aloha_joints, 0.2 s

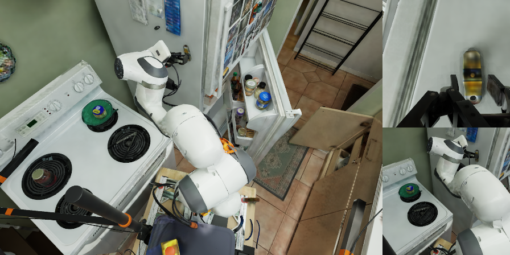R joints 36 -29 9 -125 -61 110 73, 465 206 510, 80 -42 -43, 36 91 -22, 44. Camera -249 -5 1138, 50 12 -86, 24 -97 0
[0.625, -0.507, 0.163, -2.174, -1.071, 1.919, 1.279, 0.50]

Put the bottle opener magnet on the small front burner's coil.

[0.608, -0.491, 0.136, -2.193, -1.119, 1.993, 1.313, 0.50]
